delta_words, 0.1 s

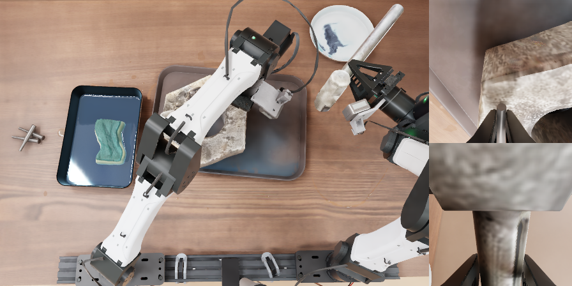R 300 694 385, -71 -1 70, 0 -100 -1, 31. L 64 807 368, -9 99 12, -46 7 -89, 7. Camera 913, 0 95 30, 100 -1 0

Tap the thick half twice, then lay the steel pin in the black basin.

R right 0 close 31 L left 29 up 32 away 9 tipaway 1 ccw 4 tipright 3 close 7
